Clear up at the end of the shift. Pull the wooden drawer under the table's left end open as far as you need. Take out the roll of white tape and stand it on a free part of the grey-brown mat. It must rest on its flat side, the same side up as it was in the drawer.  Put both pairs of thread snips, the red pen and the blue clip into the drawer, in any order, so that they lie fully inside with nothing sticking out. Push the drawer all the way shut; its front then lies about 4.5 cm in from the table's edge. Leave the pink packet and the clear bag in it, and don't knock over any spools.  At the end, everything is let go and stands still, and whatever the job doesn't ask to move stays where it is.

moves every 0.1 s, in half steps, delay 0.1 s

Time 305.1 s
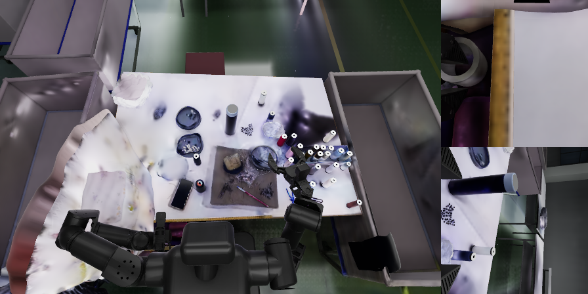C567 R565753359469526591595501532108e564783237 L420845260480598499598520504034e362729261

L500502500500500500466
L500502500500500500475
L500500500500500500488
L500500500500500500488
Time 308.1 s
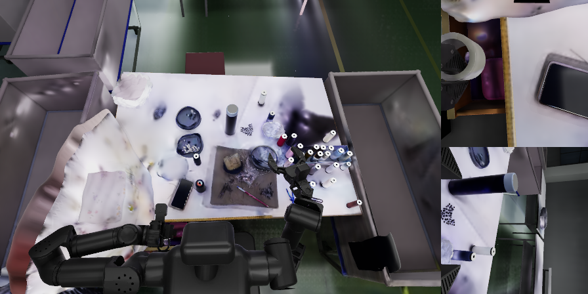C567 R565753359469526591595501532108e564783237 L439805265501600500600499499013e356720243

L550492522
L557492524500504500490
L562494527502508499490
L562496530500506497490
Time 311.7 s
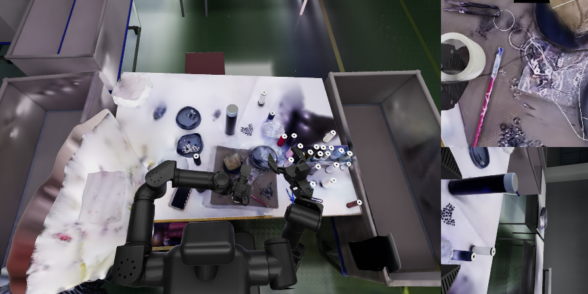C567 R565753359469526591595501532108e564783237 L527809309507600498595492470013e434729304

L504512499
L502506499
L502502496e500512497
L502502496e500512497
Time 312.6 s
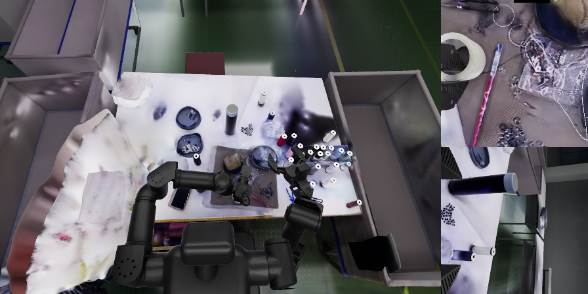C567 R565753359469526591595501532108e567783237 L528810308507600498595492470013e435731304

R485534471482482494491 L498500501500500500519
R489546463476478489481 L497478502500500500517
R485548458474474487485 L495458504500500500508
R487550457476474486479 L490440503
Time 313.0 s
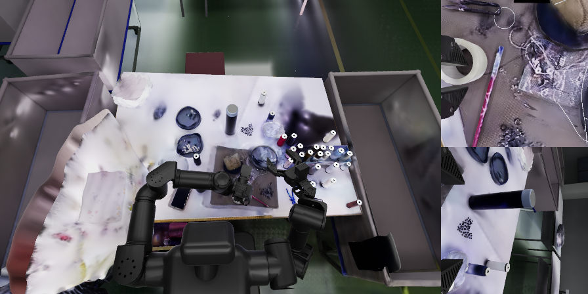C567 R561761352456541580588502547092e576779235 L527806309507600497595492470030e434730304

R485550458478474485485 L481434502503500500500
R485552458476474483479e577452485 L464442503508500501500
R484554457475474481485e575448489 L450454501510500500500
R487554457477474480480 L440462499510500500500
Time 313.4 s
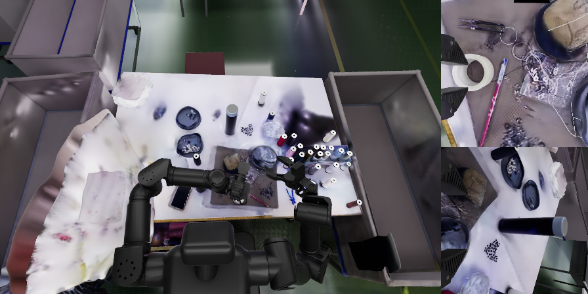C567 R557771343448558563578501563069e591770233 L520796309506600501595494470031e427724305

R481554456480474480486 L440462499510502500500
R481554456481474479481 L441462496508502501500e443452496
R480556452481474479486 L439464497510500503500e445446495
R483556452484478482484 L434468501511500501500
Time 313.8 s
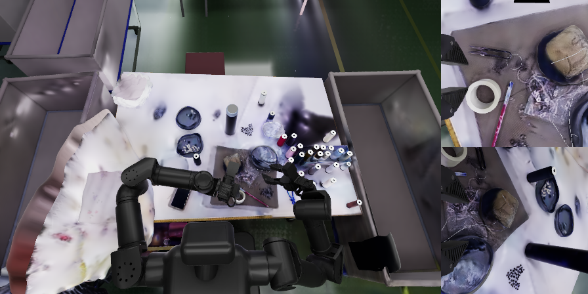C567 R553782335448573544565500576048e601762232 L508788309506600508595497470031e414719304

R481554454488482484489 L433474496508500501500
R478554453490486487489 L432478498508498501500
R477554452491488489493 L435480498508498501500e437458475
R479554450495490494495 L432486498507496499500e435456472
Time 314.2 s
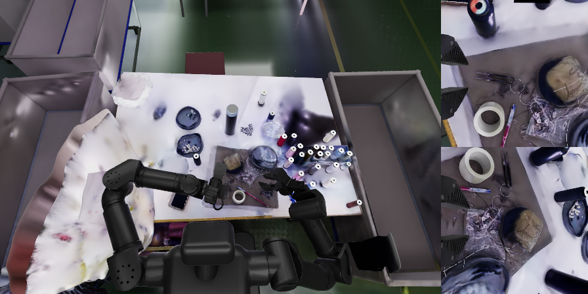C567 R549792326451580533557500582035e605757228 L494784309505599513596499471031e401713300

R480552452496494495500 L429488500507496499500
R479556450 L428496496506496501500
R476554450 L431498496504498499500
R476554447 L429500494504498499500e434482452
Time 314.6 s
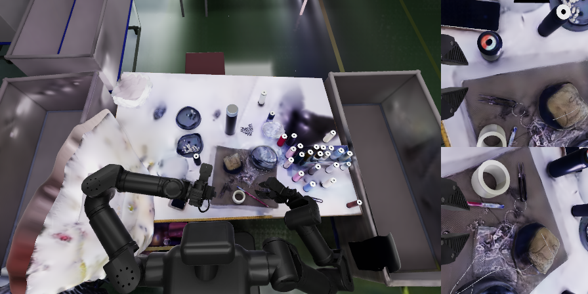C567 R546802317452582532554499584033e603756220 L479783309505598518597499474031e387709293

R478554449 L431500496504496499500e436480448
R485534468 L431500496506496501500
R493512485 L431500496504494499500
Re506492498 L429500494504496499500
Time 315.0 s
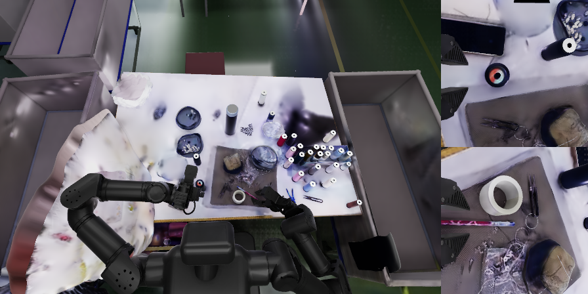C567 R543809311452582531554501584033e601756212 L465783309505598521598500478031e374708281

Re506492498 L431500496504496499500
L432500495504496499500
L431498496504496499500
L431498496504494499500
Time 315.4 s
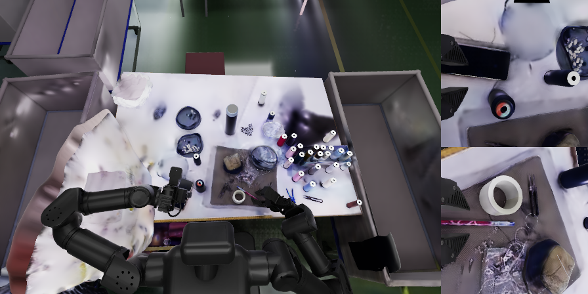C567 R543809311452582531554501584033e601756212 L450783309505597525598500481031e363710266

L432500498506494498500
L439500497504496499500
L449500497503496498500
L460498501
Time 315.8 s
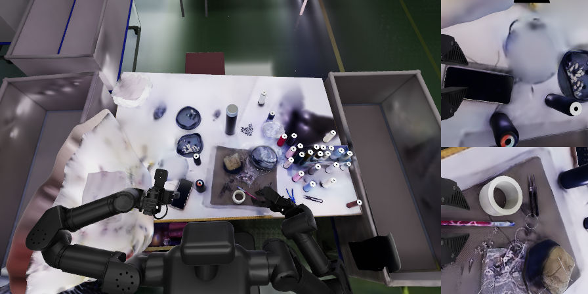C567 R543809311452582531554501584033e601756212 L437783308505596528599499484031e357713252

L476498501
L481498502503498500500
L480498500
L482498499
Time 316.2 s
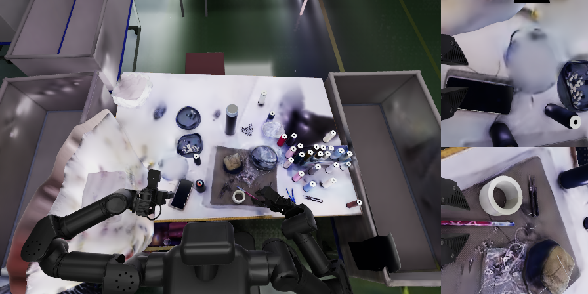C567 R543809311452582531554501584033e601755212 L432783308505596529599500485031e355715245

L484498502503498500500
L484498502
L487498500
L487496500
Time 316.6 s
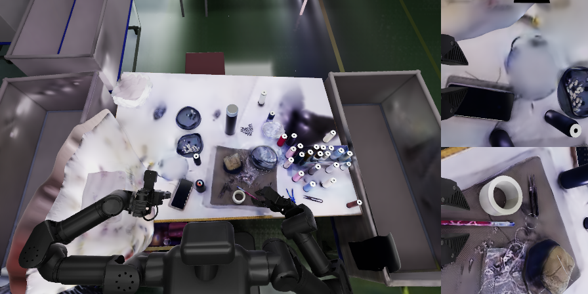C567 R543809311452582531554501584033e601755212 L429783308504595530599500486031e354716241

L486496501
L492498503
hold
hold
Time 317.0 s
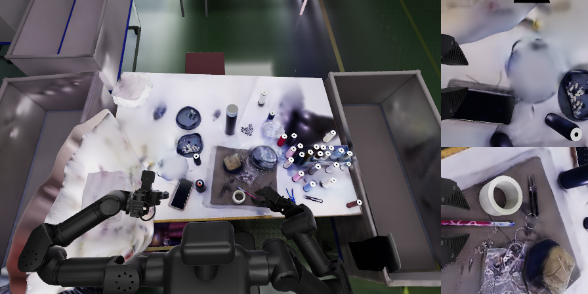C567 R543809311452582531554501584033e601755212 L427783308504595530599500486031e354716239

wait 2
R500506503500502500494
R500512503500502500494
R500512503
R500512503500504500495
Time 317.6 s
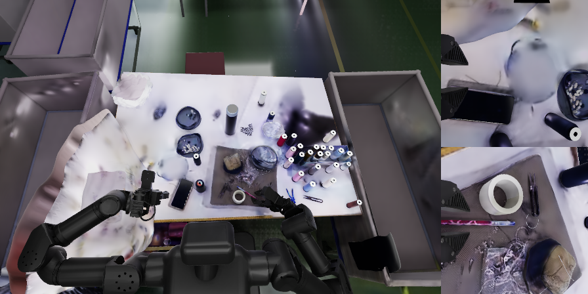C567 R543810311452582531555501584028e601756212 L427782308504595530599500486031e354716239

R499514506
R498514501
R501514502
R500514500
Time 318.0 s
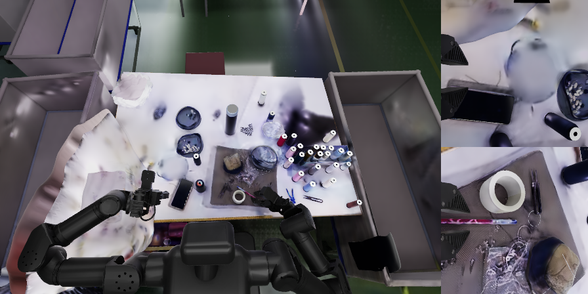C567 R542813312453582532556500583025e601756212 L427782308504595530599500486031e354716239

R500514500
R500514500
R500516500
R500514500
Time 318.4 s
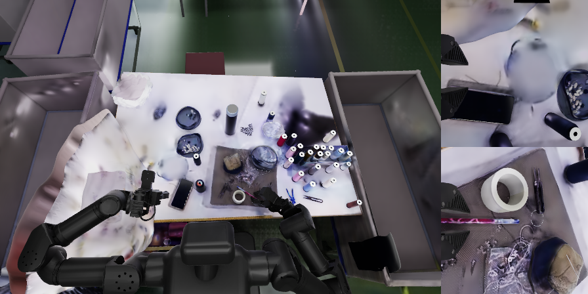C567 R542815312452582532556500583024e600757212 L427782308504595530599500486031e354716239

R500500500
R500500500500500500500
hold
hold
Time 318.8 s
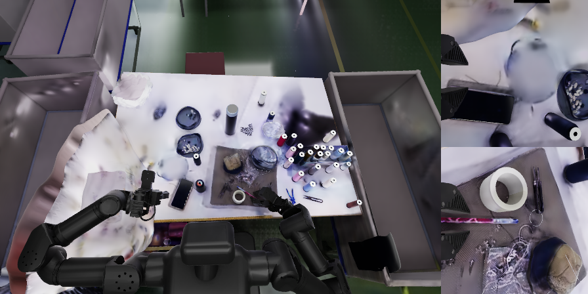C567 R542815312452582533556499583024e600757212 L427782308504595530599500486031e354716239

R502502499500500500476
R502502499500500500476
R502502499500500500484
R503502500500500500493
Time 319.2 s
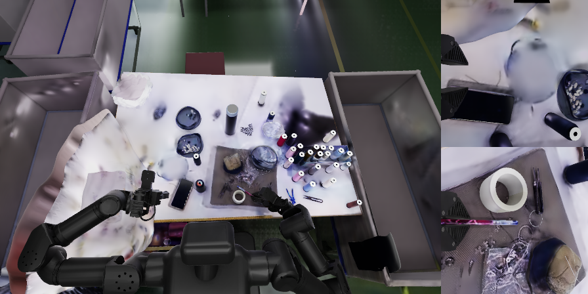C567 R542815312452581533555499583007e600757212 L427782308504595530599500486031e354716239

R503502500500500500493
R500502500500502500493
R500456500
R500410500
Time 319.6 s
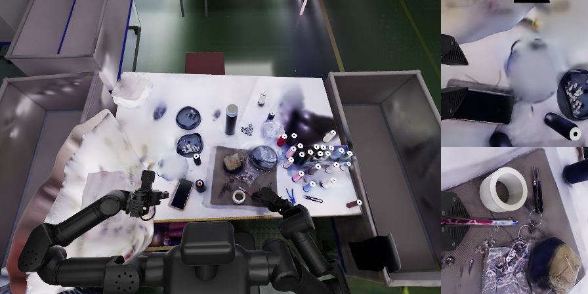C567 R542813311453582532557501582008e601757213 L427782308504595530599500486031e354716239

R497380510
R497380510
R497380510
R499378511
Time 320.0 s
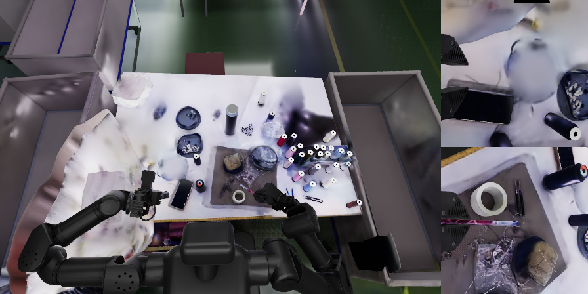C567 R542791311452582531557502582008e603757221 L427782308504595530599500486031e354716239

R500424513506498498493
R500468513506498498493
R496494501
R497498500
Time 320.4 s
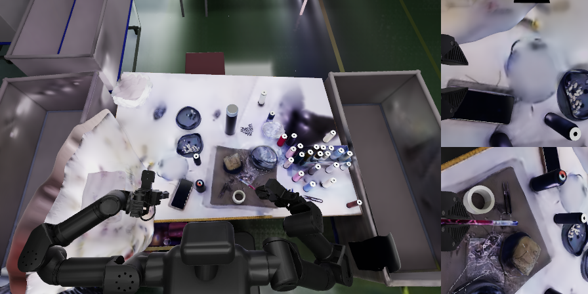C567 R542781312453582533557500582008e605757230 L427782308504595530599500486031e354716239

hold
hold
hold
hold
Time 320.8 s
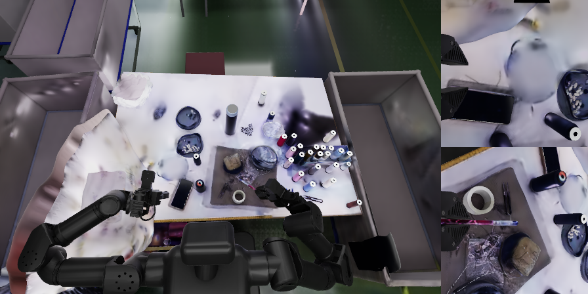C567 R542781312452582532556500583008e606756231 L427782308504595530599500486031e354716239

R476498496500496500493
R455498492499492498493
R439498490500490497493
R438496493499492496493
R433492492498492494493e537428606
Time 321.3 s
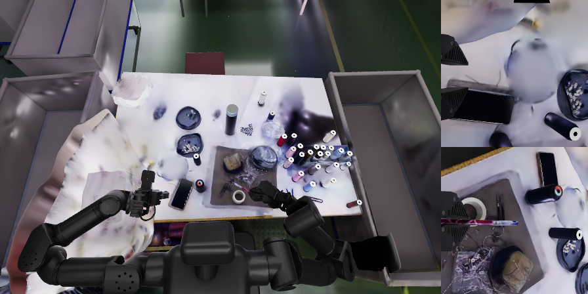C567 R532782310450582529550500586008e608752239 L427782308504595530599500486031e354716239

R421490483498490494493e538410613
R413488474498488494493e539388607
R416492472498488494493e530382603
R431500470497490492493e504422596
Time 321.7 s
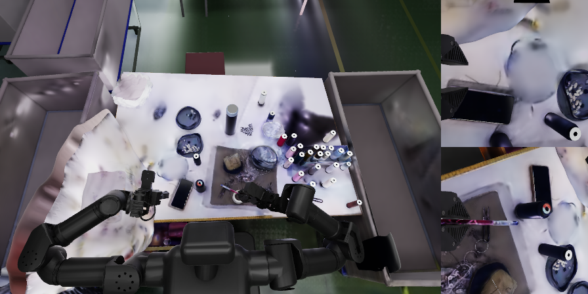C567 R516781306449582525543500590008e612741255 L427782308504595530599500486031e354716239

R438504470497490492493e475478591
R435498472499488496493
R432496472500486497493
R433498466499486498493
